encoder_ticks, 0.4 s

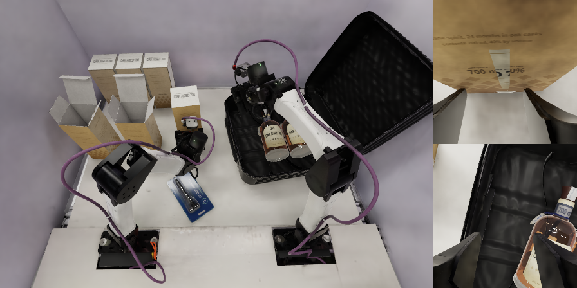R joints 24 107 106 -49 4 -4, 435 -119 229, 62 21 -76, 42 -90 10, 59. L joints -40 110 50 27 -44 -22, 407 111 49, 91 16 -39, 15 -99 -5, 62. Camera -108 10 852, 52 -2 -85, -1 -100 1
2325,3264,3257,1491,2093,2005,59,1591,3300,2615,2354,1544,1800,62

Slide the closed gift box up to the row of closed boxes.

2287,3395,3339,1414,2200,2053,60,1653,3327,2643,2435,1633,1864,62
